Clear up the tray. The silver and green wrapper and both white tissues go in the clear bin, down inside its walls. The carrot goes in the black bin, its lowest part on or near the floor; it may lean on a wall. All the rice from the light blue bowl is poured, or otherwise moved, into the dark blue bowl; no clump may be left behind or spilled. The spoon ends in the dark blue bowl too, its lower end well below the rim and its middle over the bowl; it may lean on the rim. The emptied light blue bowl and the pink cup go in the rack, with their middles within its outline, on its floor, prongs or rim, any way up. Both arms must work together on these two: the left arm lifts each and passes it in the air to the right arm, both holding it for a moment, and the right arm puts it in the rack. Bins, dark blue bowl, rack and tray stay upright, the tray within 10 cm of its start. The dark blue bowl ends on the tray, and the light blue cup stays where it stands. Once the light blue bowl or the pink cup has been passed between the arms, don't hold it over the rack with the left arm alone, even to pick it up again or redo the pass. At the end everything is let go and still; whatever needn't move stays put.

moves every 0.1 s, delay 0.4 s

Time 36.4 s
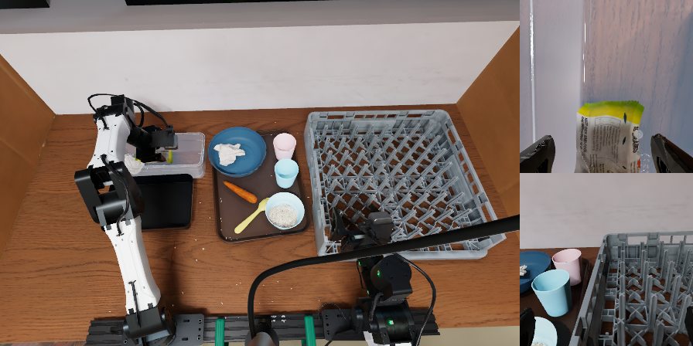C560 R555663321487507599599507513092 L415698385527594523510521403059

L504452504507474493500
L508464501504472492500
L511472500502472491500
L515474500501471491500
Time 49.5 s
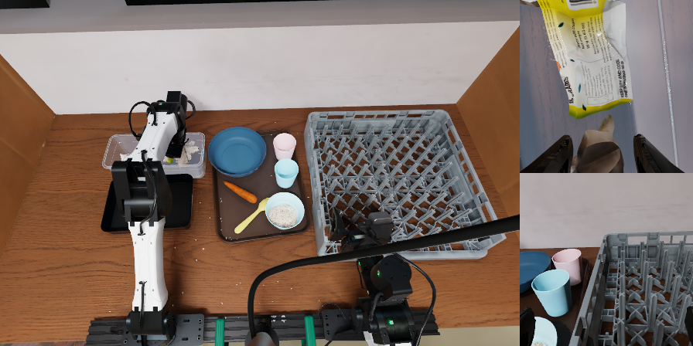C560 R555663321487507599599507513092 L422698386467593517510486598037

L500503499
L500502499
L500502499
hold
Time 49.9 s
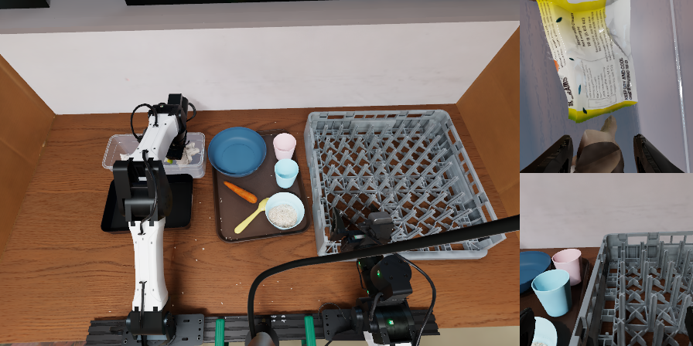C560 R555663321487507599599507513092 L422701386467593516510486599037

hold
hold
hold
hold
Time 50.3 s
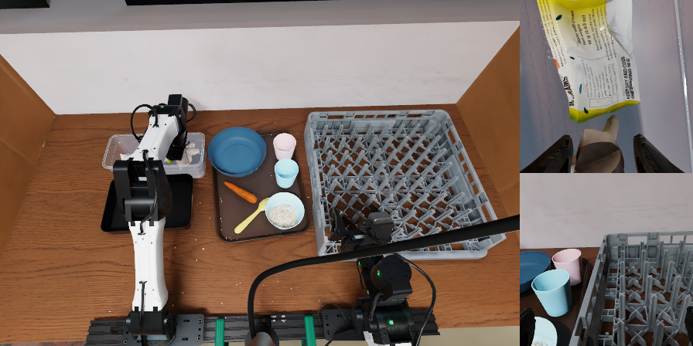C560 R555663321487507599599507513092 L422701385467593516511487599037

hold
hold
hold
hold
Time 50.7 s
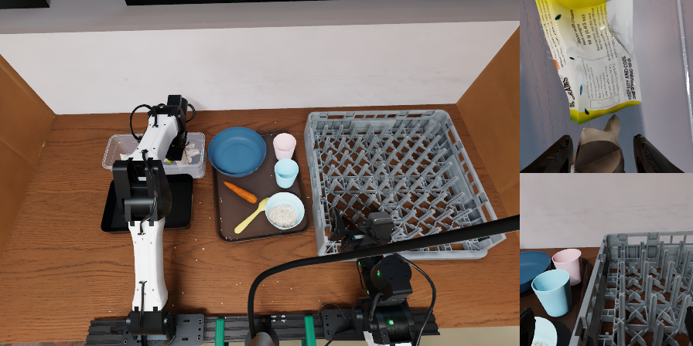C560 R555663321487507599599507513092 L422702385468593516512487599037

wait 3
L500498500500499500514
L500498500500500500513
L500498501500500500508
hold
hold
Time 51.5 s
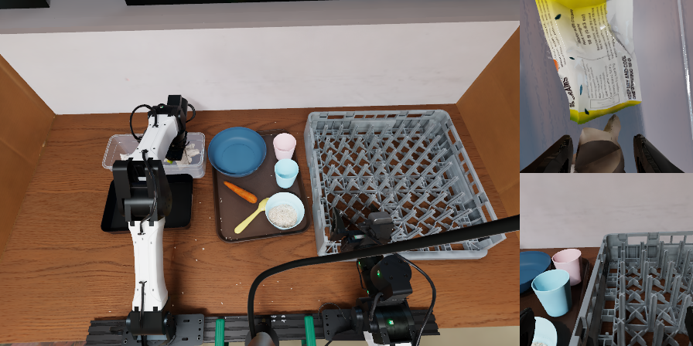C560 R555663321487507599599507513092 L422702385468593516512487599039

L500498501
L500483502
L500469502
L504458502
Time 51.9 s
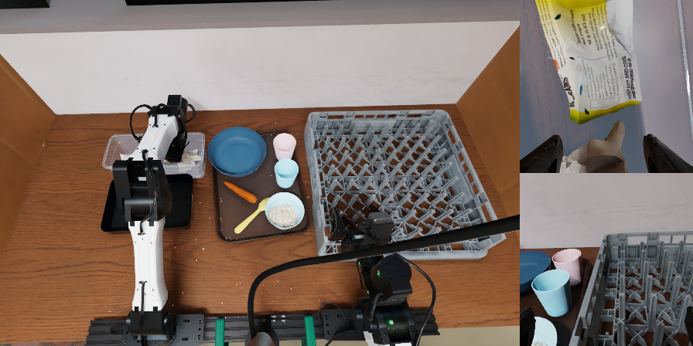C560 R555663321487507599599507513092 L422702385468593516512487599049

L508456500503500500500
L522457492505504499500
L534455487507507498500
L544460479504509498500
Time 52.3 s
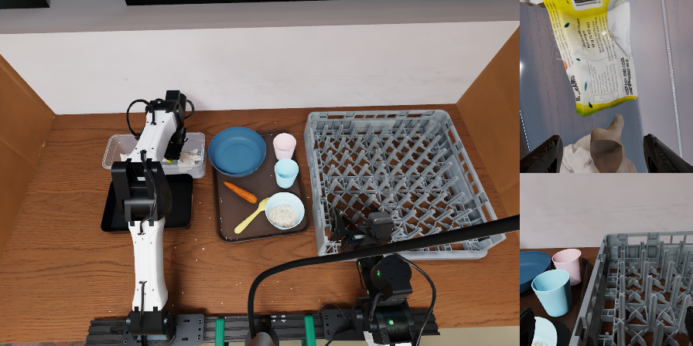C560 R555663321487507599599507513092 L422695385468594515512489599049

L547466480502510498500
L544479478499508498500
L541491475495507498500
L541494473495507498500
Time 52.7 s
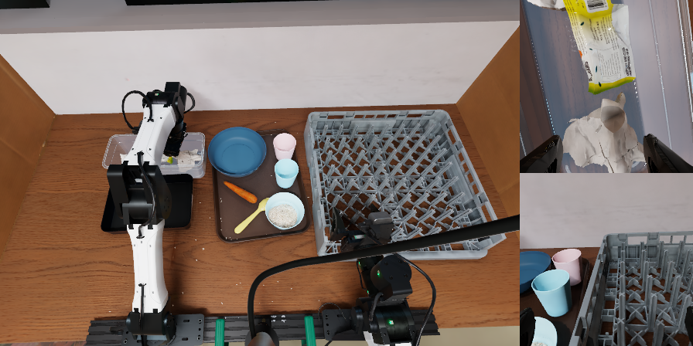C560 R555663321487507599599507513092 L427685381469594516515488598049

L541492474496507497500
L542492474497507497500
L541494474497507497500
L541497473497507497500
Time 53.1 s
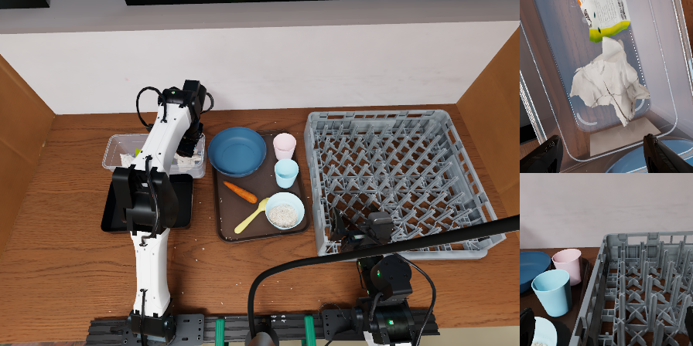C560 R555663321487507599599507513092 L441680376472594517525490596049

L540501472497507497500
L540502473497507497500
L539503474498507497500
L539505475499507497500
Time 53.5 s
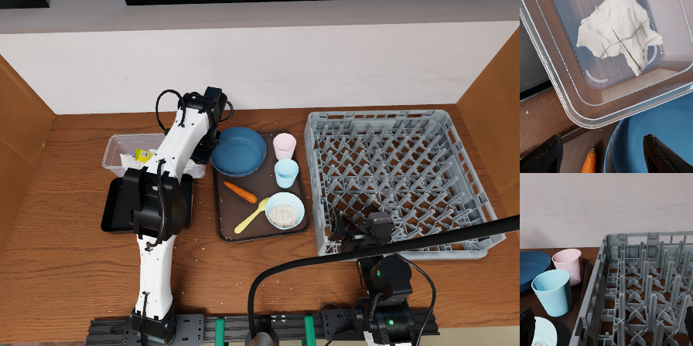C560 R555663321487507599599507513092 L454681369475596514534495594049

L538506476499506496500
L536505477499506496500
L526501483500504497500
L522500485501503497500
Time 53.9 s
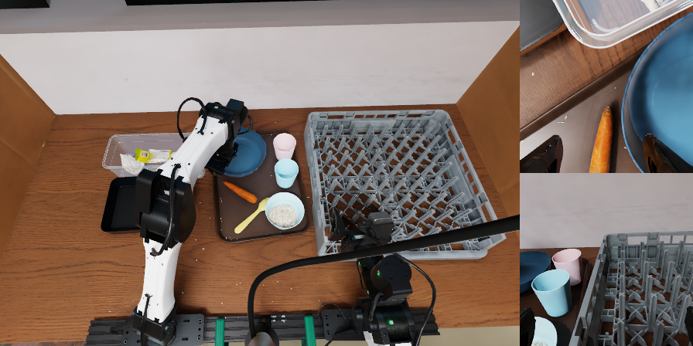C560 R555663321487507599599507513092 L466685362477597510542501591049

L519499487501502497500
L519499486501502497500
L518498488501502497500
L516497489501502498500
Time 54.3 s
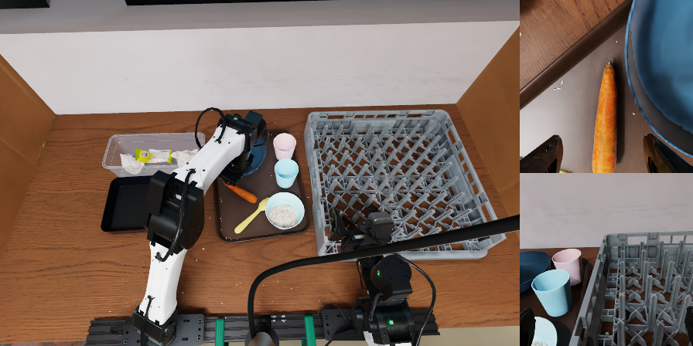C560 R555663321487507599599507513092 L476690356480598509549502587049

L513496491501502498500
L512497491
L511498491501501498500
L511498491500501498500
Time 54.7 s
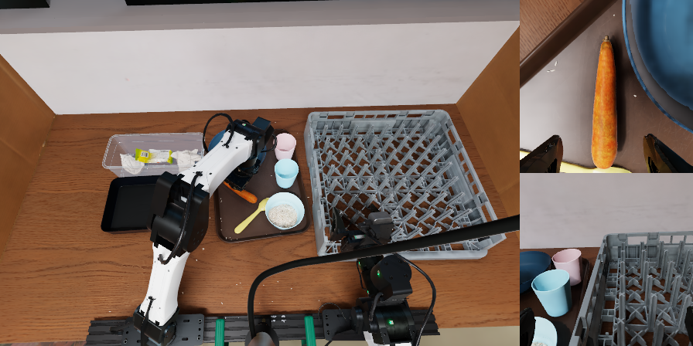C560 R555663321487507599599507513092 L481692354481598508551503586049

L511498491
L509497493
L507497494
L505497495
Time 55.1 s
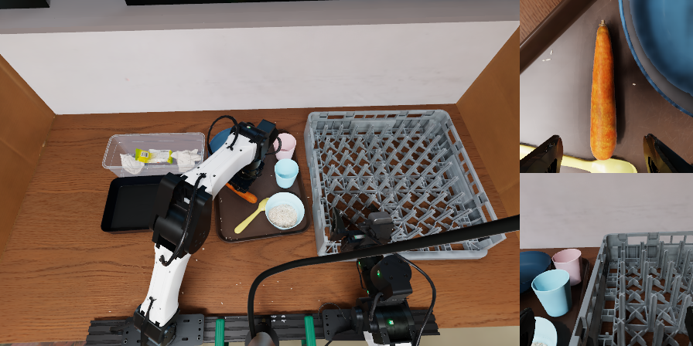C560 R555663321487507599599507513092 L484693352482598509553502585049

L505497495
L505497495
L504497495
L502496497
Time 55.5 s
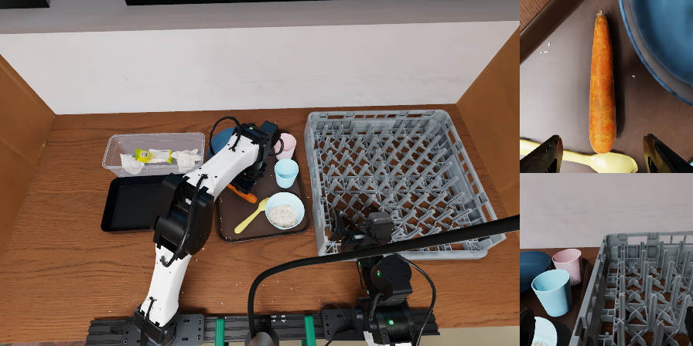C560 R555663321487507599599507513092 L485693352482598508553502585049

L501495499
L501495501
L500498501
hold
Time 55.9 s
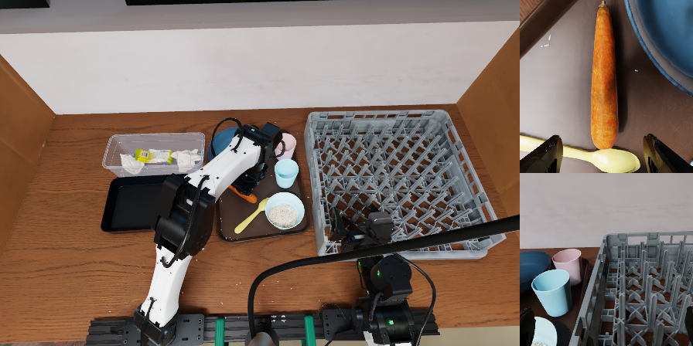C560 R555663321487507599599507513092 L486693350483598508553503585049

hold
hold
hold
L497509501503501505500
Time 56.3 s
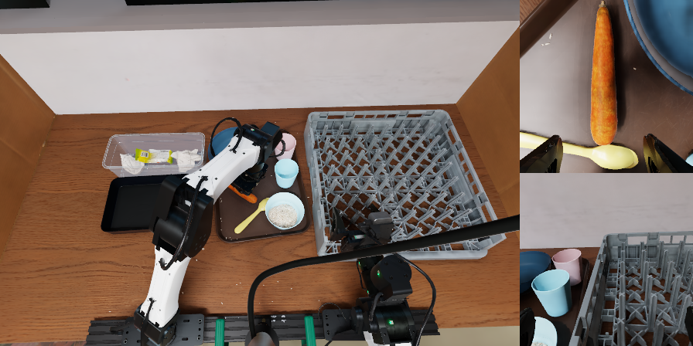C560 R555663321487507599599507513092 L486692350483598509553501585049

L494518502507501509500
L490527502508501513500
L487526503508500515500
L487518504506499512500
L488519504504499509500
L490523503501499507500
L491524501499499506500
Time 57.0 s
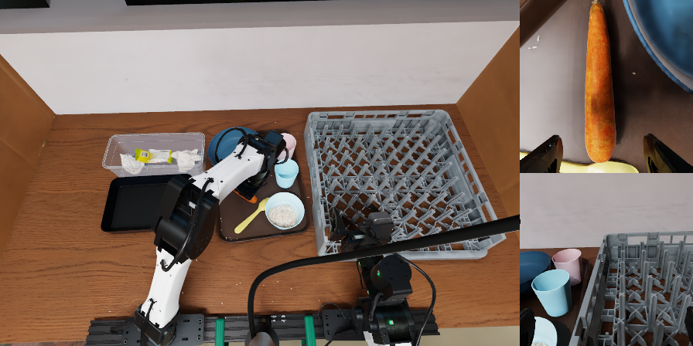C560 R555663321487507599599507513092 L487698351478596515554499584049

L491525500499499506500
L491527498498499506500
L491527497497499506500
L492526498497500506500
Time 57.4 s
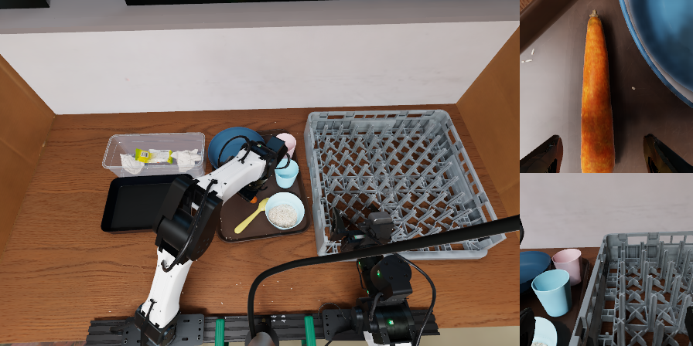C560 R555663321487507599599507513092 L485701352474594521554497584049

L492526499497500505500
L491525498497500505500
L491522497497500505500
L491520497497500506500
